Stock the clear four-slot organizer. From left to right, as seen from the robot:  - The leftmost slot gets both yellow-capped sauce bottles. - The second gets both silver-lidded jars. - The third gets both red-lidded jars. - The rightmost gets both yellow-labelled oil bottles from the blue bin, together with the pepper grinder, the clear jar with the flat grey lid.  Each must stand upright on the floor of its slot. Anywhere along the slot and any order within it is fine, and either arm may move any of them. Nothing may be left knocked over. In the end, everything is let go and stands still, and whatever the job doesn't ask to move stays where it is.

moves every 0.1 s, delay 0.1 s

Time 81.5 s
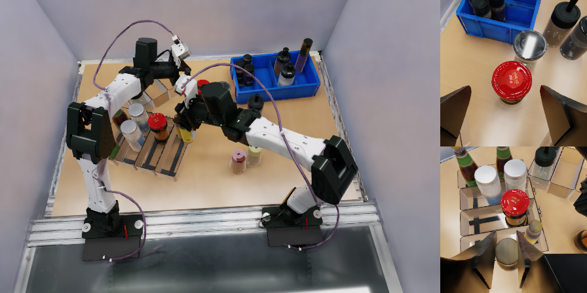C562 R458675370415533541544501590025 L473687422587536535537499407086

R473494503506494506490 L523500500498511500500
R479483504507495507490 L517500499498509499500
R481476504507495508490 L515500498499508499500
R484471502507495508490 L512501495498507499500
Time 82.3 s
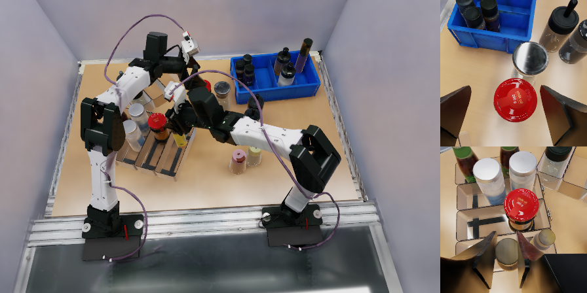C562 R452683372415536538541502591025 L479688426589536528530499405086

R491474497506496507490 L508498493499505499500
R492476497505496506490 L507498494499505499500
R493480498504497505490 L505499496499504499500
R497486498503498504490 L502501497
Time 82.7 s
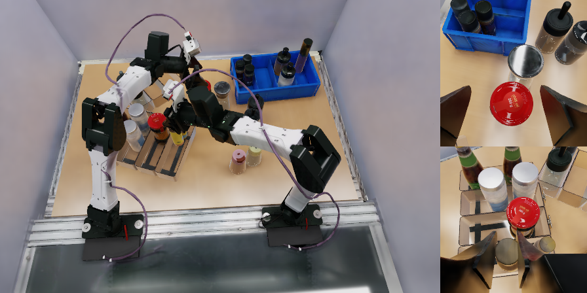C562 R450679371412531537539500592025 L481687424590535525527498404086

R499492499 L500502498
R501497499 L499502500
R502499499
R503500499
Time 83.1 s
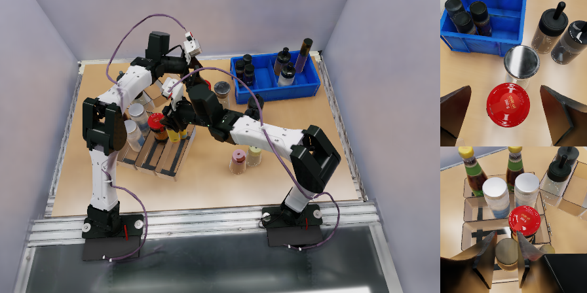C562 R448677371411528536537500593025 L481687424591535523525497403086

R503501499
R503501499
R503501499
R502503499
R502505500
